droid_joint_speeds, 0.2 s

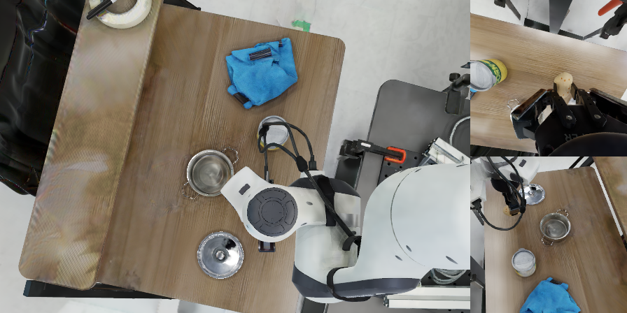R joints 5 32 3 -132 -7 162 -3, 500 80 64, -3 -1 -100, -33 95 0, 28. Camera 551 118 1175, 4 -12 -99, -95 -30 0

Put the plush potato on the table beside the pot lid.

[0.04, 0.28, -0.06, 0.09, -0.08, 0.21, -0.02, 0.99]
